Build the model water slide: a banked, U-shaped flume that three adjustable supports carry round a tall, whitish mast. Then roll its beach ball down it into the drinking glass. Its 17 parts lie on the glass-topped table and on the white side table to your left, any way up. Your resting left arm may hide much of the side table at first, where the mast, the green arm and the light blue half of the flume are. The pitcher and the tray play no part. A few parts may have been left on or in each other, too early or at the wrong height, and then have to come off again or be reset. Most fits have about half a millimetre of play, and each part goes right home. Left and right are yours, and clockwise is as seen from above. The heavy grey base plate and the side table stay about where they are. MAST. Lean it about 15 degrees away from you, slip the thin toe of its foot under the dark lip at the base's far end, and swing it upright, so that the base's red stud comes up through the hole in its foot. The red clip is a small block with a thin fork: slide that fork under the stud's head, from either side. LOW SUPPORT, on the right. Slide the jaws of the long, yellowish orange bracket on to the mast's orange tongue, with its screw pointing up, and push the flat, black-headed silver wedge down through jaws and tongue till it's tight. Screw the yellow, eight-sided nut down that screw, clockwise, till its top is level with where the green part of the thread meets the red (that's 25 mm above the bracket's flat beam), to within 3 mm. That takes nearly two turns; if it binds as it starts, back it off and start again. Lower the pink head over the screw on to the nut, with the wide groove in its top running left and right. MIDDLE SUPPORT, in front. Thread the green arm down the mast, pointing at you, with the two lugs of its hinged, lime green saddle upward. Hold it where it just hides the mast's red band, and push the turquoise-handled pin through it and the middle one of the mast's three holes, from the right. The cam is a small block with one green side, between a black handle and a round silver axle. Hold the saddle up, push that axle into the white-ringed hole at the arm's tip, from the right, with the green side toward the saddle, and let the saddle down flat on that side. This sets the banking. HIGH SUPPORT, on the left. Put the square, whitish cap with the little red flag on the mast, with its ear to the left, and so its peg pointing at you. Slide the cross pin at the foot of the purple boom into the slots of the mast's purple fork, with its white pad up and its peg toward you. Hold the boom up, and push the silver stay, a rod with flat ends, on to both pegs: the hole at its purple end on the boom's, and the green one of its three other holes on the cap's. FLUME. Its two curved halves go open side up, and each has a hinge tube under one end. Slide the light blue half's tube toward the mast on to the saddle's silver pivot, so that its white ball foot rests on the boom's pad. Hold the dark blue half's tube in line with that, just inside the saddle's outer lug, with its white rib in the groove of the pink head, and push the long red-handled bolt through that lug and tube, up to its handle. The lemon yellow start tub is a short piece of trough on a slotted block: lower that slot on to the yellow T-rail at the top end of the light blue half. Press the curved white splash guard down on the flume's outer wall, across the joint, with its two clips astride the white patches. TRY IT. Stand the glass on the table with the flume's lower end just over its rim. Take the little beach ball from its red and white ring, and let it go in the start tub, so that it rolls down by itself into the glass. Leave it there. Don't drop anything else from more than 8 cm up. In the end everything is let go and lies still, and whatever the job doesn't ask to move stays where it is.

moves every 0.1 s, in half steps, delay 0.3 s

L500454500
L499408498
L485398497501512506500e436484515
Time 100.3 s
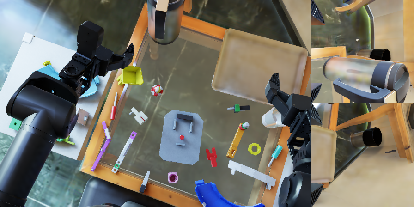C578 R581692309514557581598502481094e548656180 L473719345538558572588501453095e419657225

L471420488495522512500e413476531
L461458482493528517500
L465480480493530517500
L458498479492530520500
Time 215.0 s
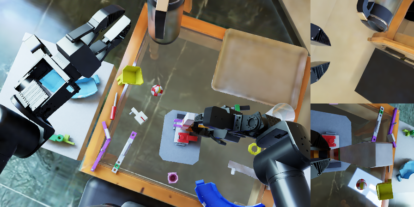C578 R527746285442581511517499599013e567652205 L482663334571499570471408527029e399649216

R498510501
R498510501
R498510501e506496512
R500512500e506494512
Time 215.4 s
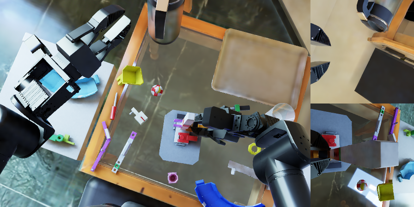C578 R527748285442581511517499599013e567652207 L482663334571499570471408527029e399649216

R500510500
R500512500
R500510500
R502510499
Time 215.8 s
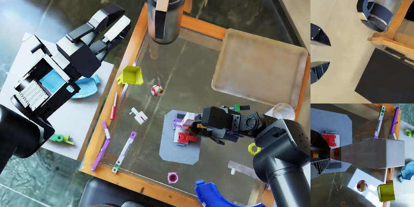C578 R526749286442581510517499599013e567651209 L482663334571499570471408527029e399649216

R502510499
R500510500
R500508500
R502508499
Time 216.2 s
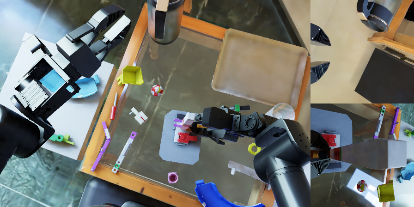C578 R526750286442580510516499599013e567651209 L482663334571499570471408527029e399649216

R502508499
R502508499
R502508499
R502508499
R502508499
R502508499
R502508499
R502508499499502498517
R502508499499502498517
R499506498499502498513
R495502498500500500505
R493500499
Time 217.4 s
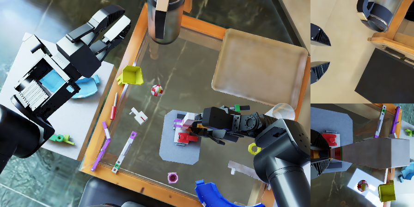C578 R527750286442581511517499599019e567651209 L482663334571499570471408527029e399649216

R496500500
hold
hold
hold
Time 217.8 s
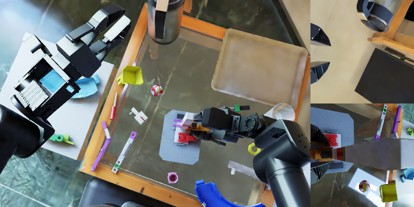C578 R527751285443581511517499598028e567651209 L482663334571499570471408527029e399649216

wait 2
R502494499e498502496
R511482499e495506482
R514478497e494506480
R509486500e496504488
R500496500
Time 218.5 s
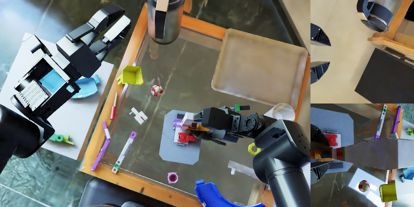C578 R527750285443581510517499599028e567652208 L482663334571499570471408527029e399649216

hold
hold
hold
hold
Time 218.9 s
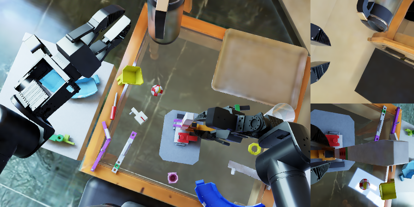C578 R529748285443581511518499598028e566653206 L482663334571499570471408527029e399649216

R504492498e496502497
R513482498e488506486
R515478499e487506484
R508488503e494504492
R501496502
hold
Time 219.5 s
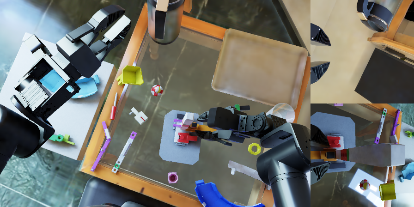C578 R530746285443581510517499599028e565653204 L482663334571499570471408527029e399649216

hold
hold
hold
R506486499e495502494
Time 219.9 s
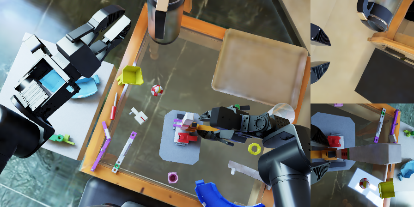C578 R531745285442581511517499598028e564654203 L482663334571499570471408527029e399649216

R524462494e480508479
R533460494e476508476
R522478500e489504488
R507494501
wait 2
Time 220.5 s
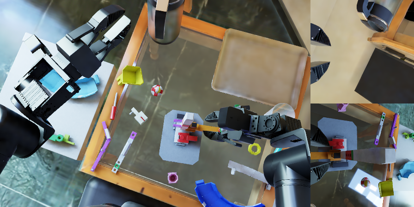C578 R535739284443581510517499599028e561655200 L482663334571499570471408527029e399649216

hold
R509484500e498500496
R533450494501498502500e494502483
R558426486e490504471
R558440486e491504473
R529474494e495502487
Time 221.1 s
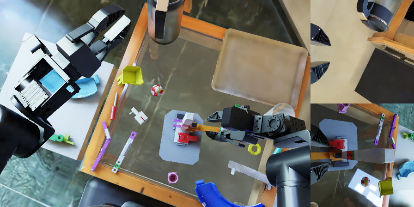C578 R537736283442581510516500599028e561655198 L482663334571499570471408527029e399649216

R504494500
hold
hold
hold
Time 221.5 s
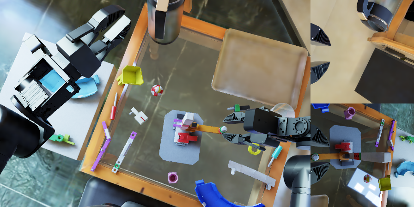C578 R545727281442581511517499599028e559655195 L482663334571499570471408527029e399649216

R504508500498502496500e497500499
R519528497496506488500e494502501
R534552496494508480500e493502504
R550572488491508473500e490502507
R562580484492508466500e488502508
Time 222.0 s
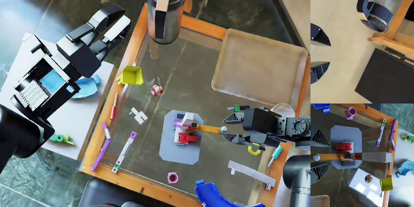C578 R546728281444582510518499598028e559656195 L482663334571499570471408527029e399649216

R569582480492508462500e486502507
R571580472492506462500e486502507
R569572471492502463500e487502509
R566560471492500466500e488502511
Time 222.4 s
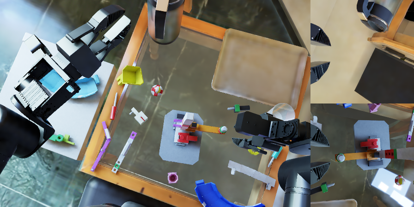C578 R558743278465593508523500597028e557656196 L482663334571499570471408527029e399649216

R554546474493498470500e489502510
R540532482495498478500e492500506
R521518489498498487500e496500505
R508506498e499500503
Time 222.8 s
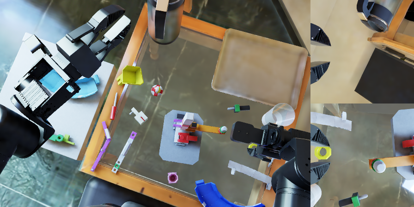C578 R572757271492600502523500597028e554656197 L482663334571499570471408527029e399649216

hold
hold
hold
hold
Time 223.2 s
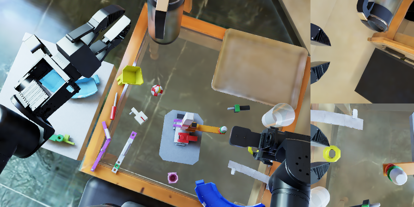C578 R576761269500600501522499597028e553657198 L482663334571499570471408527029e399649216

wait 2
R500510500500500500525
R500518500500500500525
R500518500500500500518
R498518501500500500506e527494509
R498520501e532494510
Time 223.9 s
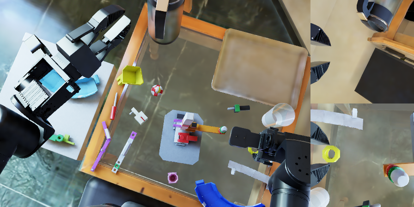C578 R576762269500600501523499597040e553656198 L482663334571499570471408527029e399649216

R512520496
R506516499
R506512499
R504512500
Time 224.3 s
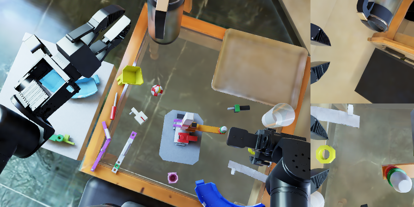C578 R575766269500600501523499597051e557656200 L482663334571499570471408527029e399649216

R503514501e521494514
R501514502e523492515
R513508498
R509502500500498500460
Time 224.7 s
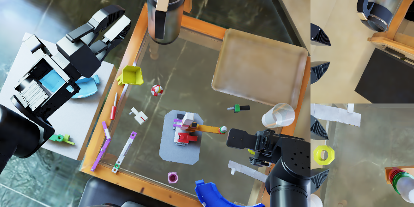C578 R575770269499600501523499597051e558655202 L482663334571499570471408527029e399649216

R509500500500498500460
R511498499499500498460
R508500498499500498466
R505500497499500498466
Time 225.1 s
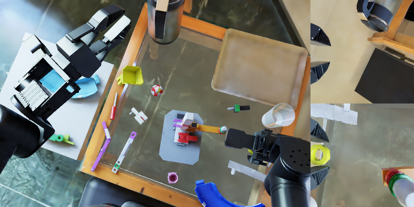C578 R575771269499600501522499597039e560655204 L482663334571499570471408527029e399649216

R505500497500500500466
R505500497
hold
hold
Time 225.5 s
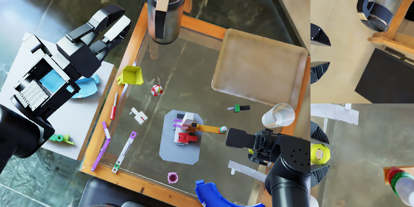C578 R576771269499600501523499597036e560654204 L482663334571499570471408527029e399649216

hold
R499490503e499502494
R499466503e497504472
R501446502e496504457
R505452502e497504463
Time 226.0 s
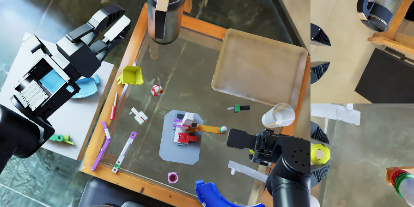C578 R576771269499600501523499597036e560655203 L482663334571499570471408527029e399649216

R504478503e498502483
R503494501
hold
hold
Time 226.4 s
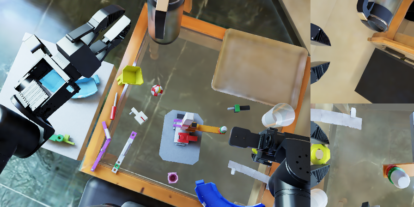C578 R576763269499600501523499597036e560655198 L482663334571499570471408527029e399649216

hold
R491490509501494502490e500500500
R469468532505484506490e497500499
R442438557512470510490e494502496
R422410572516458510490e491502496
R412392570517452507490e487502496
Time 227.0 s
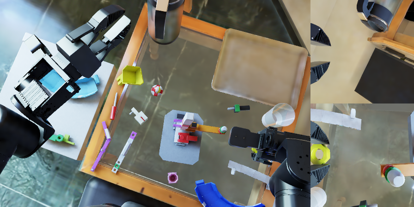C578 R574761270498600502519499598036e560655197 L482663334571499570471408527029e399649216

R418386560518450504490e487504496
R433394545518454500490e487502497
R455416530513464495490e489502497
R468448516510478497490e490502498
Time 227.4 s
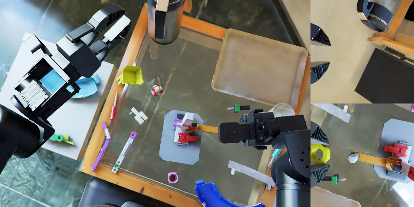C578 R560742282491599509488490599036e559656196 L482663334571499570471408527029e399649216

R484478508504492500490e493502499
R492494502
R493498504
R491498505
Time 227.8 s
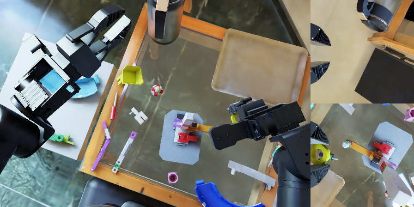C578 R553728287491598515466483592036e558656195 L482663334571499570471408527029e399649216

R491498505
R491498505
R496498505
R497498504
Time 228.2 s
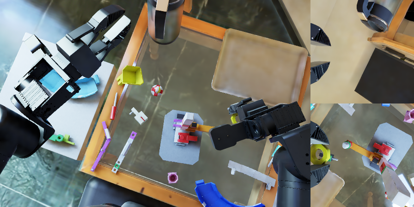C578 R553728287490598515466483592035e557656195 L482663334571499570471408527029e399649216

hold
hold
hold
R489520488491498496490
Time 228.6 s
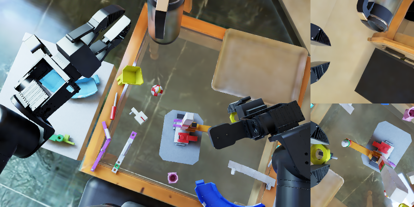C578 R552727288490598515466482592035e556656196 L482663334571499570471408527029e399649216

R482536478484498490490
R477530482486498494490
R483524489489498497490e526494511
R491524491491498496490e535492511
R500526487492496493490
R496520488494498496490
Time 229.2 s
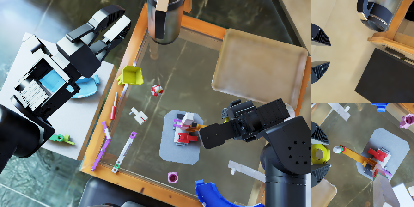C578 R548733284494600506465492593035e555656198 L482663334571499570471408527029e399649216

R499514494496500497490
R497512499e522494507
R497512499e529492508
R511516495
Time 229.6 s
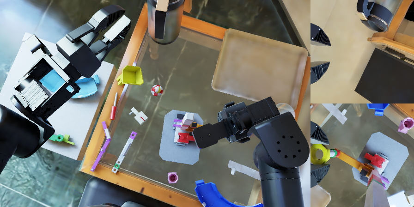C578 R548737282497600501463498593035e559655200 L482663334571499570471408527029e399649216

R507516496498500496490
R505512497
R503506501e514496506
Re513496504
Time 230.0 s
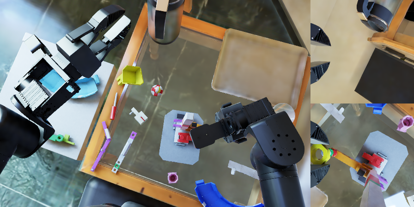C578 R546740282497600500464499593035e561655201 L482663334571499570471408527029e399649216

R511500499
R508502498
R508502498
R508500498
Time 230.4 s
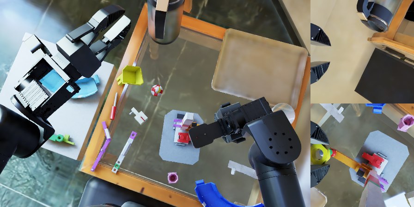C578 R546741282498600500464499593035e562654202 L482663334571499570471408527029e399649216

R506500499
hold
hold
hold
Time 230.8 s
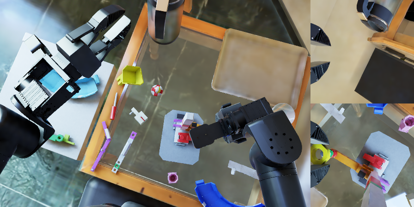C578 R547741282498600500464500593035e563654202 L482663334571499570471408527029e399649216

R500506500
R500510500502498499490
R501514497
R501516497
R502512499e514494509
R500512500e514494511
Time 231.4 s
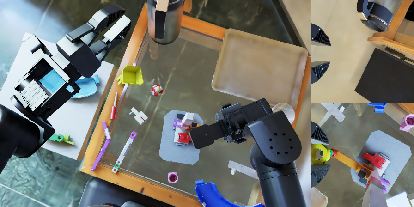C578 R547742282498600501463499593035e563654202 L482663334571499570471408527029e399649216

R504514498
R501512497
R500506500
hold
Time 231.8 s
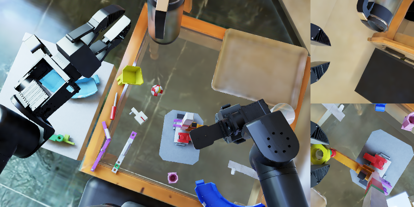C578 R547745282498600501463499593036e565653203 L482663334571499570471408527029e399649216

R496500500
R496500500
hold
hold
